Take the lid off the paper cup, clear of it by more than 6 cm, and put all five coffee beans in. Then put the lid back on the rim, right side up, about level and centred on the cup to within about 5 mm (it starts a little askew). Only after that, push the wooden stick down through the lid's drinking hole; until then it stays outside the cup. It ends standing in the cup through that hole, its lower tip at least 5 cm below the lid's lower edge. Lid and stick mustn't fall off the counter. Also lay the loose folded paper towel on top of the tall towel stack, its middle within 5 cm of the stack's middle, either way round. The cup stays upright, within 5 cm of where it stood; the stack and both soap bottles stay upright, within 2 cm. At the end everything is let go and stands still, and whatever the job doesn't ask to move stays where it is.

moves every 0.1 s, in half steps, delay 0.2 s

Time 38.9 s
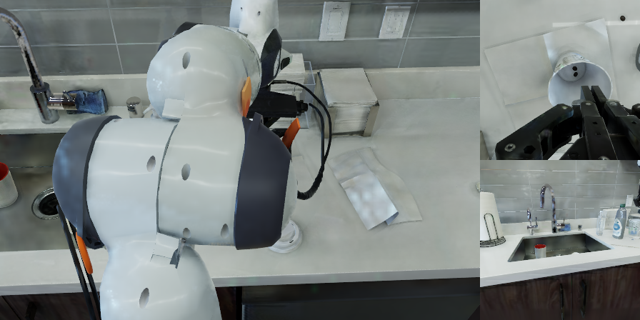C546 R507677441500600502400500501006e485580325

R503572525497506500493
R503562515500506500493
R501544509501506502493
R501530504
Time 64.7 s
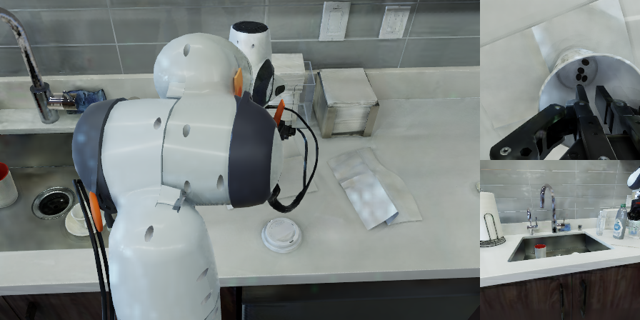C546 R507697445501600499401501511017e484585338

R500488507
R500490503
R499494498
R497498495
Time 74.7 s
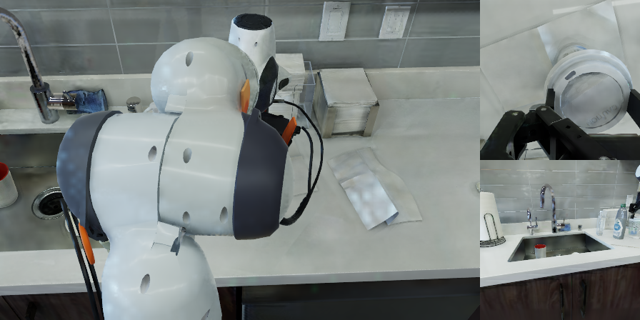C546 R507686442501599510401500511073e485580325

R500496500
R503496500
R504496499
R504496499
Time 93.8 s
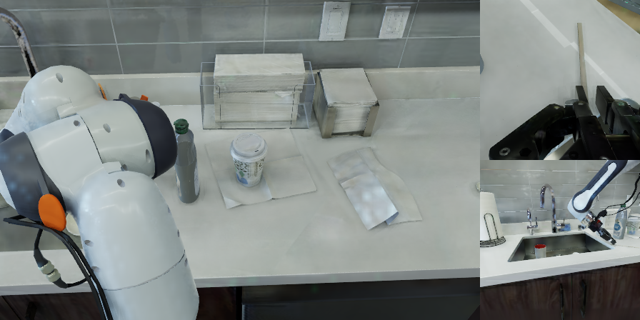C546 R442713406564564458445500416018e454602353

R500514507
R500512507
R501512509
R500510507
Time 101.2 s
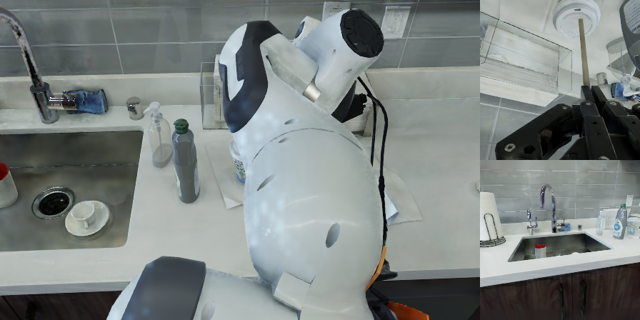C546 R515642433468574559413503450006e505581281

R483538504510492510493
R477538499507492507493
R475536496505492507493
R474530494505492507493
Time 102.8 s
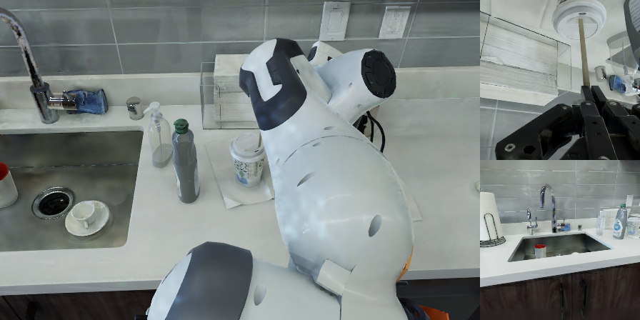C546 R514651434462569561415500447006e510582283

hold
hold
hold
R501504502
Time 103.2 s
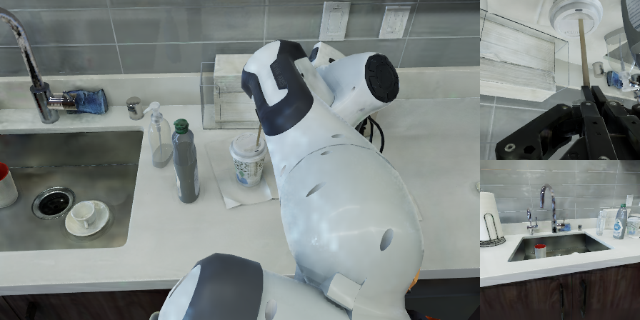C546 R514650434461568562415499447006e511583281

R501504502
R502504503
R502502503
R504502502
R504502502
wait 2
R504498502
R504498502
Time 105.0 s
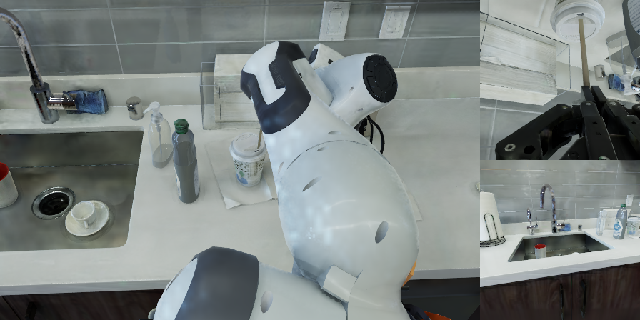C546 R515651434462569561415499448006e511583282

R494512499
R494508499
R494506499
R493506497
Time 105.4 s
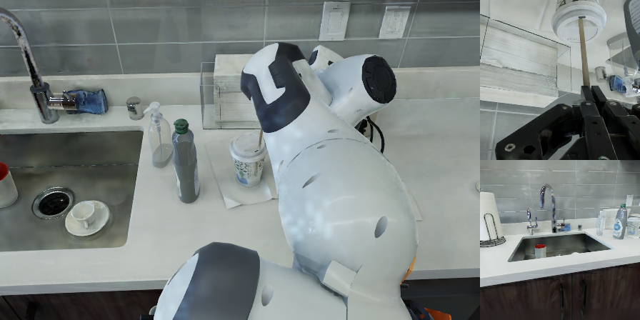C546 R515653434462569561415499448006e511583283

R493506497
R493506497
R495504496
R496502498
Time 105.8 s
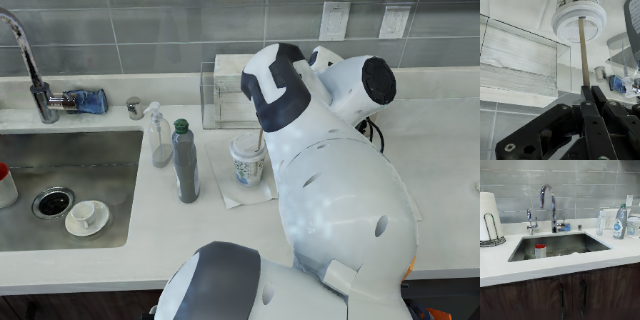C546 R515653434462569561415499448006e511583283

hold
R499496498
R499496498
R499496498
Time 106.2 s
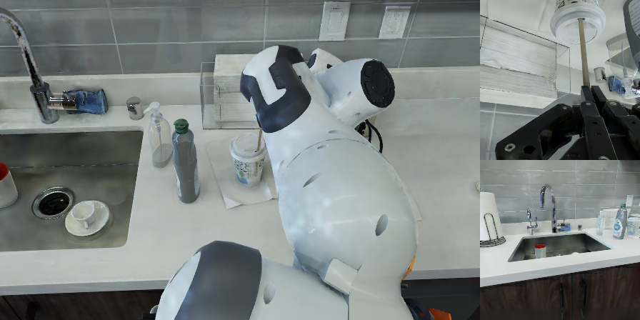C546 R514654434461569562415499447006e511583283

hold
hold
hold
hold
hold
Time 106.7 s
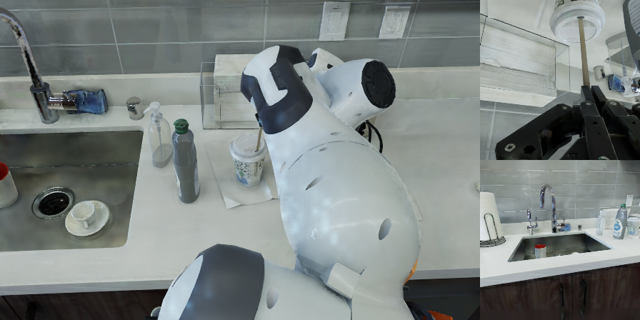C546 R514653434461568562415499447006e512583283

hold
R500504500
R498506501
R498508501
R500508503
R501508504
R501508504
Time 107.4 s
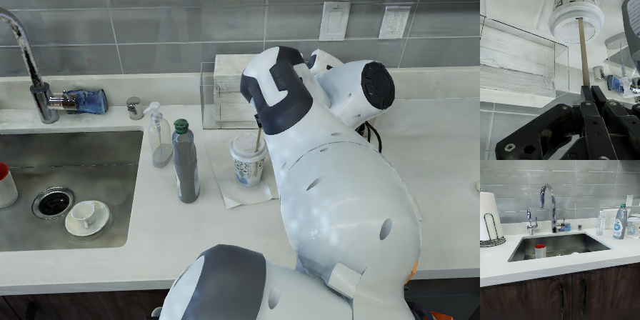C546 R514654434461568562415499447006e512583283

R501510504
R501510504
R502510503
R502510503
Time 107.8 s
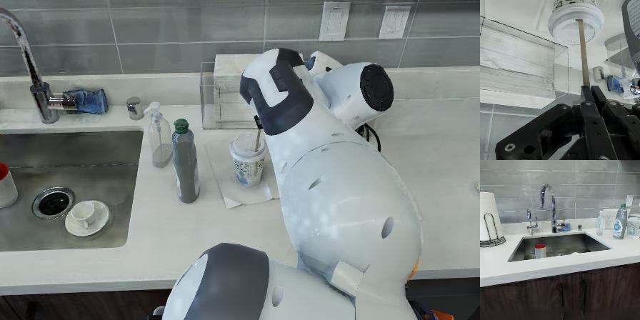C546 R513655434460568562415499447006e512583283

R502508503
R502506503
R502504503
R502502503
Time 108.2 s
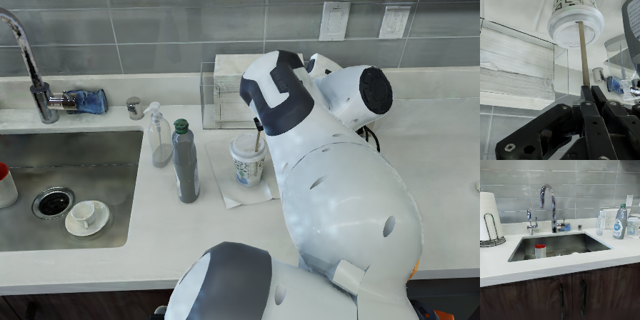C546 R513656434460568562415499447006e513583283

R502502503
R502502503
R502502503
hold
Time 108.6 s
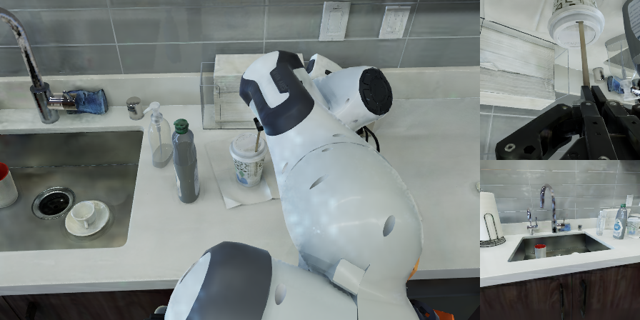C546 R513656434461568562415499447006e513583284

hold
hold
hold
R501496502
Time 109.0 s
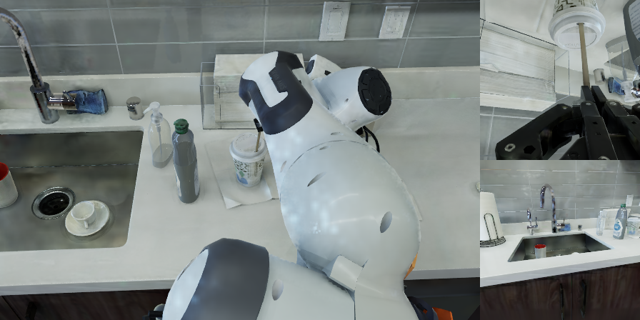C546 R514657434461568562415499447006e512583284

R501496502
R501504502
R500512503
R501520504
R500528503
R500538503
R497544502
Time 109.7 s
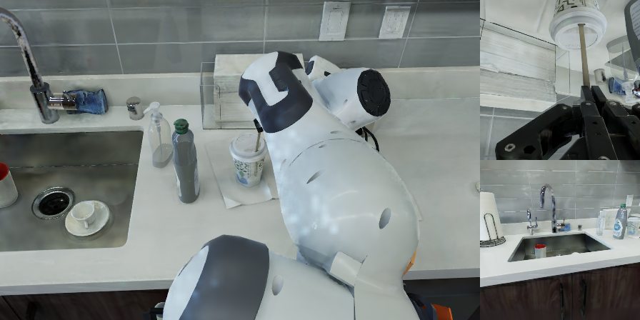C546 R514658435461568562415499447006e513583285

R496550501
R494554499
R494554499
R494554499
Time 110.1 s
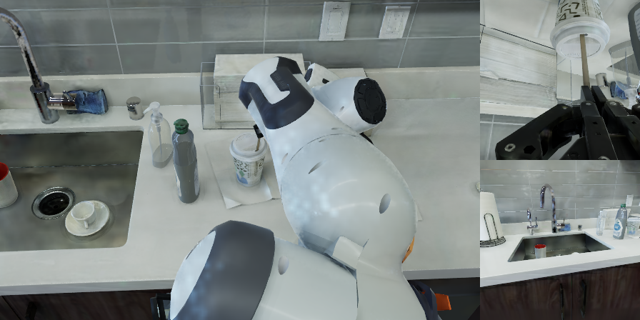C546 R514664436461568562415499447006e514583288

R494552499
R494552499
R494552499
R494552499
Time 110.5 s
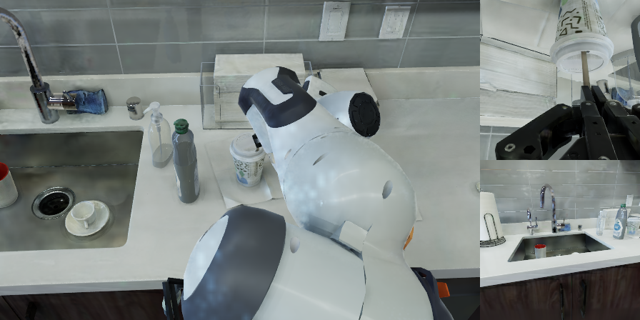C546 R513671437461569562415499447006e516583292

R494548499
R493542497
R495528496
R495518496
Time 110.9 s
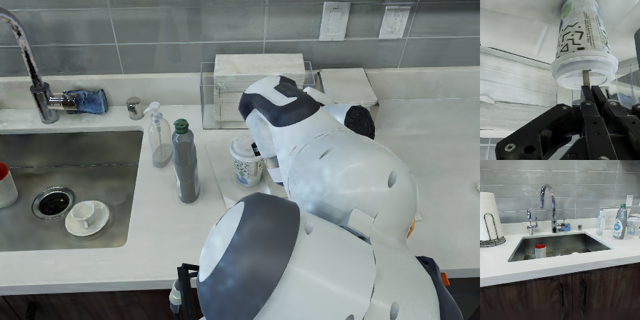C546 R513678438462569562415499447006e518584295

R497510495
R497506495
R497506495
R495506493
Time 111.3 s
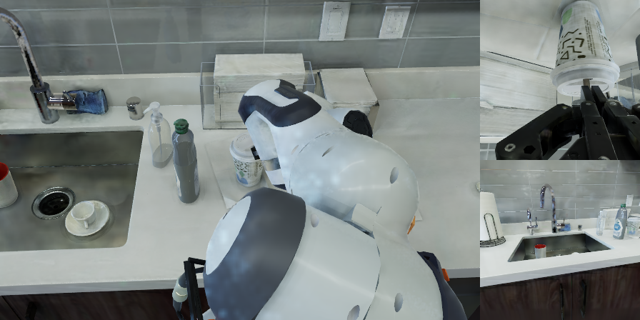C546 R513679438462569562415500447006e519584296

R495504493
R495502496
R496500498
hold
hold
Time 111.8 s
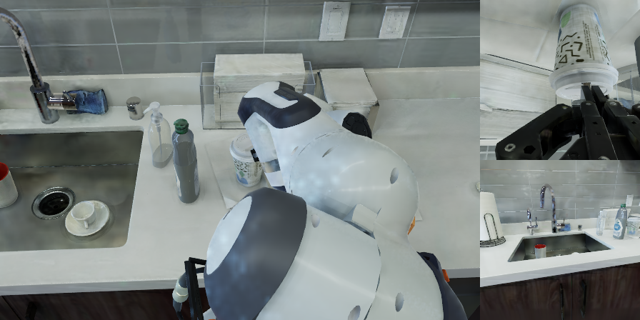C546 R513680437462569561415499447006e519585296

hold
hold
hold
hold
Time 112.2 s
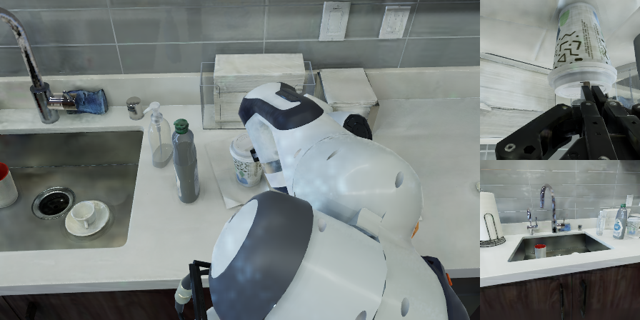C546 R512680437461568562415499447006e520585296

hold
R500500500499500498514
hold
R502500499499500498514
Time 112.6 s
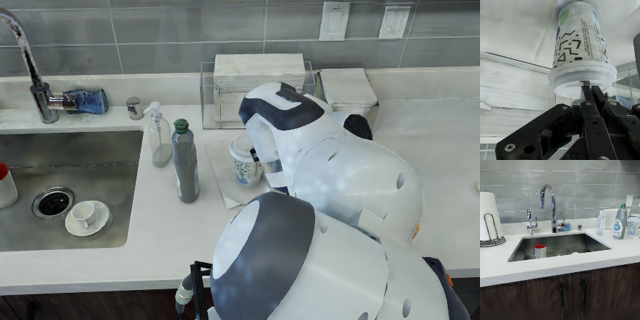C546 R512680437461568562415499447007e520585296

R502500499499500498506
R504496495499500498505
R505492494499500498505
R513470481
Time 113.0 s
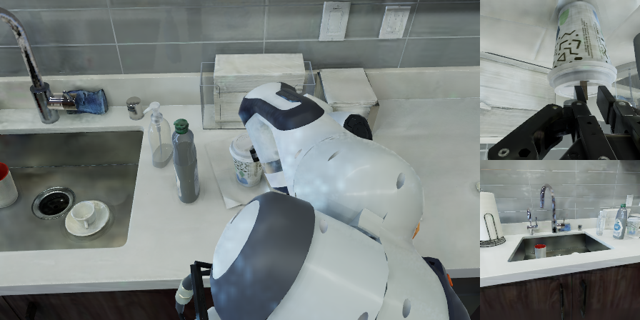C546 R512680437461568562415499447022e520585295

R523450467
R534438454
R543436446
R569462452482504498500
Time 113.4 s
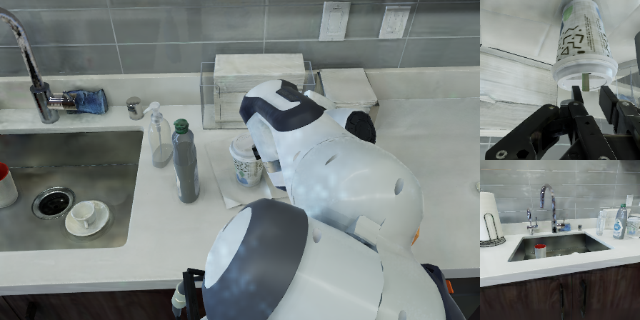C546 R515674435462568563415502447025e518584292

R593488462467508494500
R626520478452512487507
R652544494440516481507
R667564505434518475508
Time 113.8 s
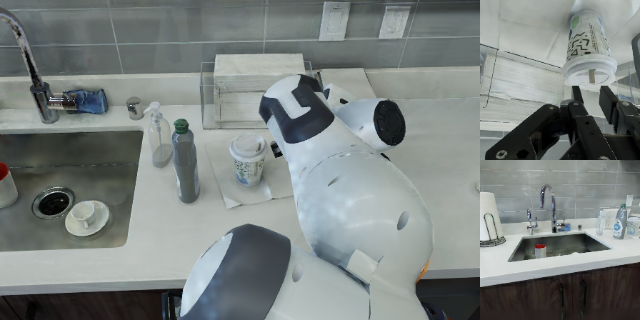C546 R527670429464573558414499449027e512582290

R630552511445516477500
R614540516451514476500
R588526521461510476500
R616536519453512472500
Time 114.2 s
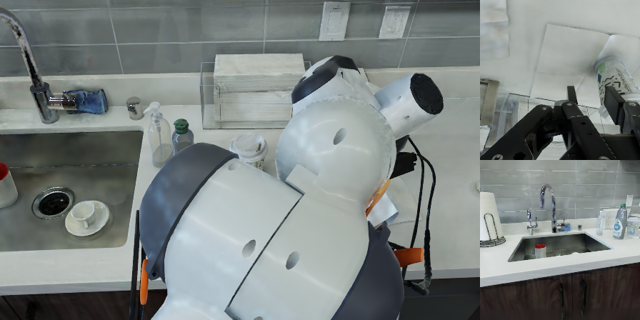C546 R546678427472586542410492457035e501579309

R647552514444514469500
R662566511439516469507
R661580510439518472507
R637588511447518476507
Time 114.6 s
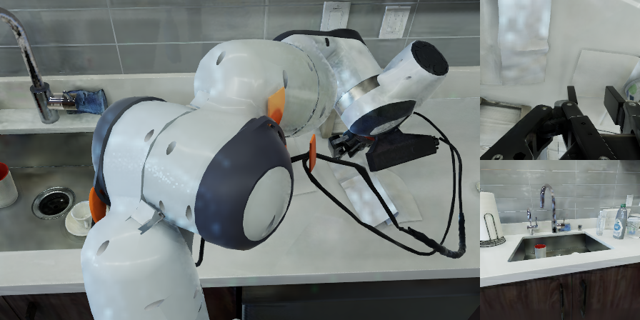C546 R564680429487596526407497463037e487585335

R614588513453520482500
R575588513469514490500
R547586511479512498500
R522570507487508502500
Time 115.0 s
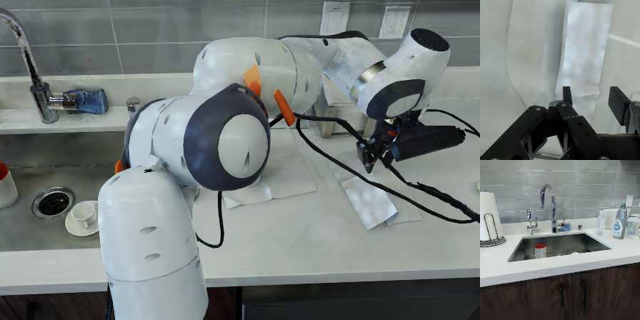C546 R582691429501600505405502469044e486598356

R509554509493508505500
R502532510498508504500
R501518512501508504500
R501512512501508504500
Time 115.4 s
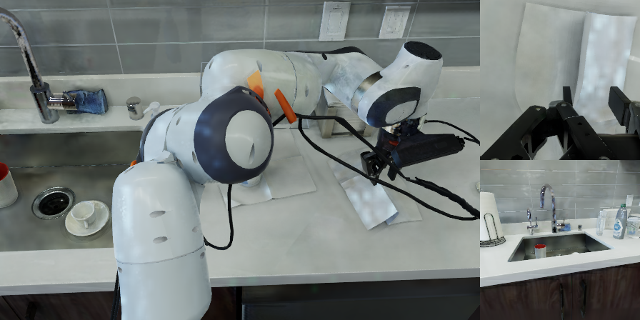C546 R585700429502600499405502470044e488605362

R501510512501508504500
R501512509501508504500
R501512509501508504500
R500512507501506504500
R501508504
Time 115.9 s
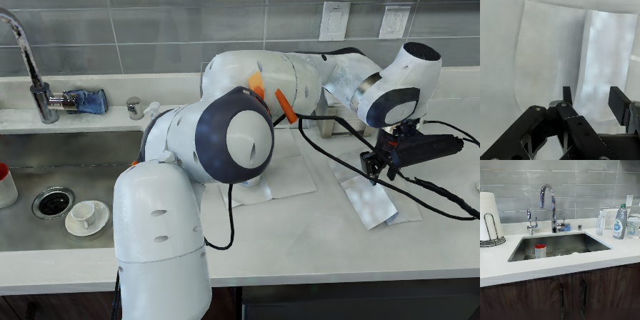C546 R585700430501600500404501471044e488605362

R500504503
hold
R496500501
R496498498
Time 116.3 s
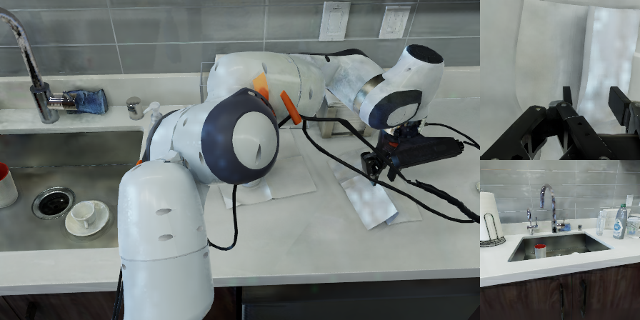C546 R585701431500600500404500473044e490606363

hold
hold
hold
R500514497
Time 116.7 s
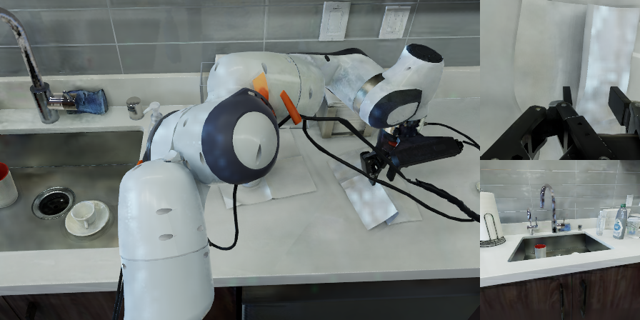C546 R585701431500600500404500473044e490607363

R500528497
R500538497
R502544499
R504538499
R506530501
R507520500502498496460
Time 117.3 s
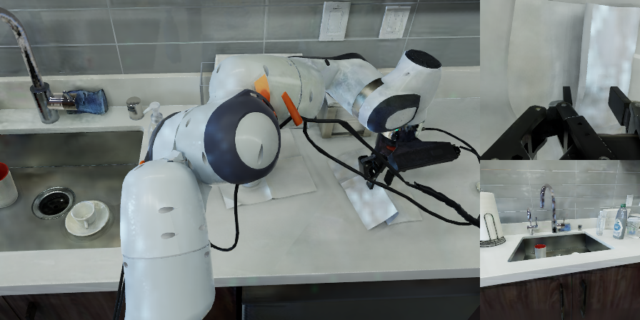C546 R584706430498600499404498473044e490608364

R506512501502498496460
R506506501503498498460
R506504501505498497468
R506504501505498497477
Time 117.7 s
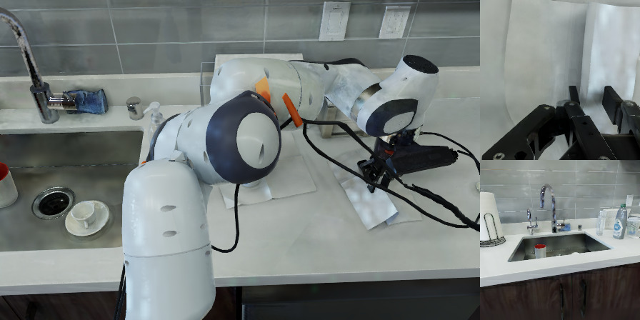C546 R584708430498600498404498473023e491609365

R506504501503498498481
R503506498503498498485
R500504497502498499485
R499502496502498499485
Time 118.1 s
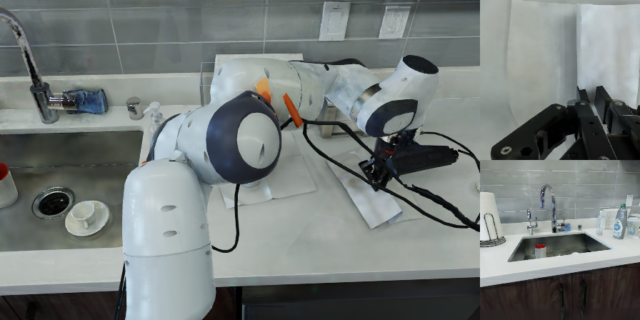C546 R585708431500600499404500474015e491609365

R496500498
R494498499
R494496499
R493496500
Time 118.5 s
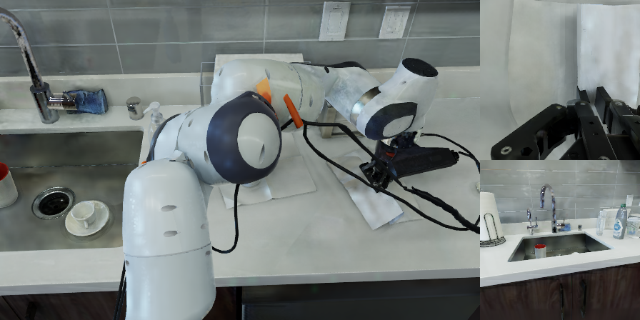C546 R586709430501600499404500473015e491609365

R494494499
R494496499
R497498500
hold
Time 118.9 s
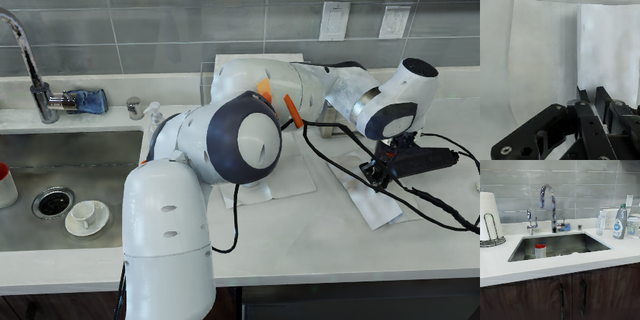C546 R585709430500600500404500473015e491609365

hold
hold
hold
R502480499
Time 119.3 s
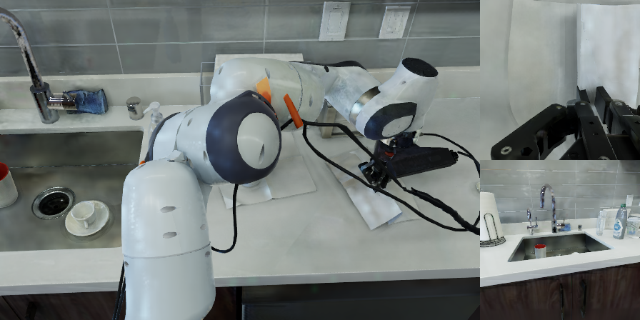C546 R585709430500600500404500473015e490608364

R502462499
R502424499
R502390496
R489368495498506501490
R479356498498514501490
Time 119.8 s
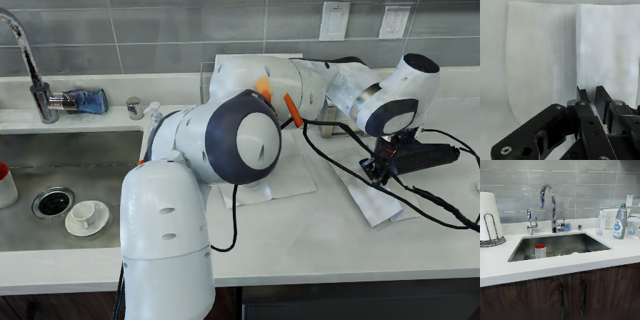C546 R585702431501600502404501472015e490605362

R451352503505542504490
R428352509511566505490
R406366529514582510490
R391384542515586511490
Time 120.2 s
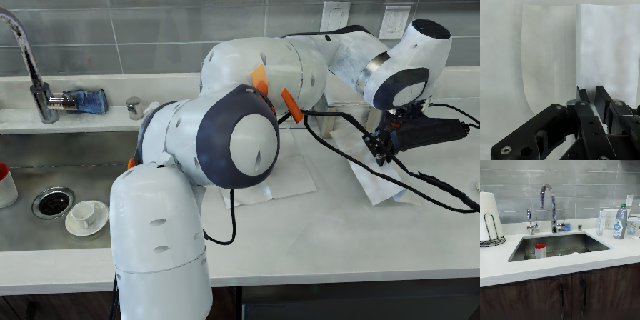C546 R581681433501600508401502486015e487597355

R392412559516590516490
R403434570517592517490
R414450590518594519490
R421460607521594519490
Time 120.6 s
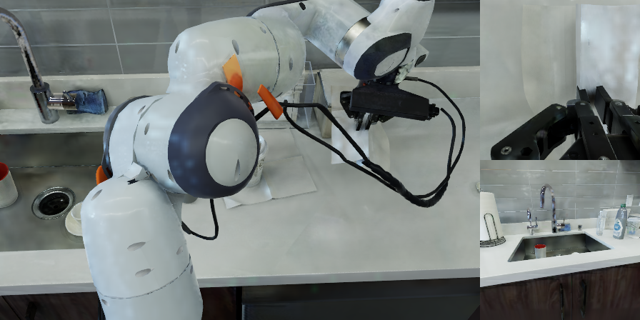C546 R565665443499598518404494528015e481591347

R424464619520592522490
R427462627520588522490
R429462635519586523490
R429464640517586525490
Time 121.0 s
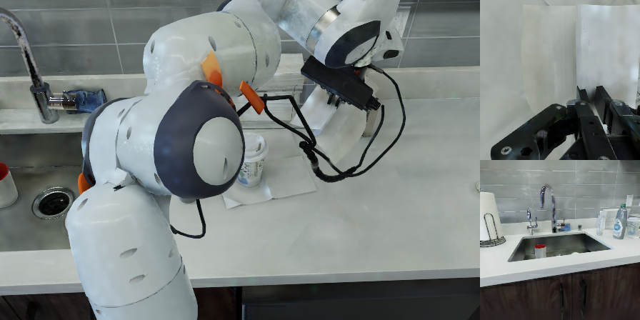C546 R552660458497595531428476565015e476591347

R429466643517584527490
R429468643517582527490
R432474633515574529490
R437480622514566527490
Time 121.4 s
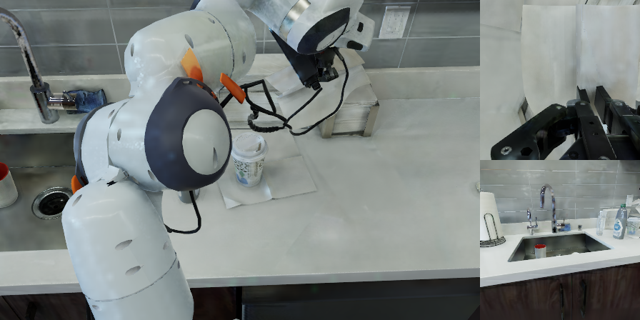C546 R539655477497590543465459584015e472595351

R441492600505550518490
R443500582498534511490
R441508566489520505490
R437514556485512503490
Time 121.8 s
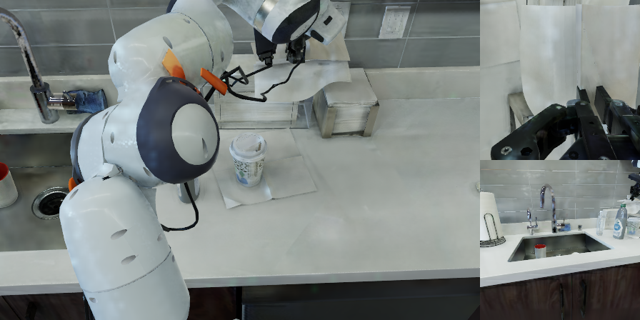C546 R529652491499587549495451587015e469599356

R434520549480506499490
R434524541477504499490
R435528536475504496490
R436530535474504494490
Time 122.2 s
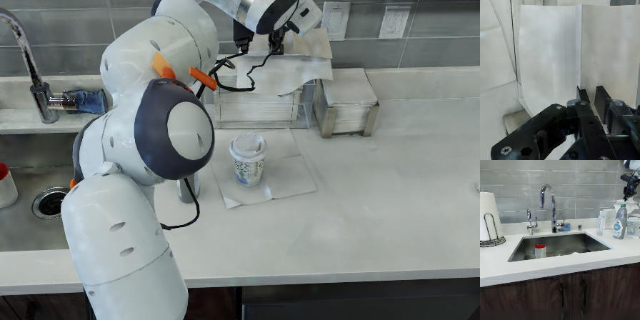C546 R518652497497589546499454589015e468604360

R449532531475504493490
R462536529477504492490
R480542527478502493490
R492546523478502493490
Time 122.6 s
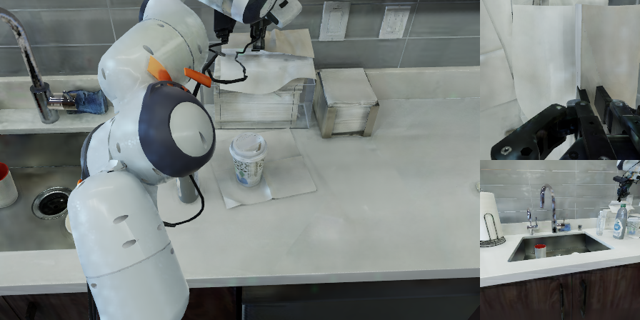C546 R509654501497592539500461592015e469609364

R499546520480502492490
R503546518480504492490
R499540513483504493490
R499534508485502493490
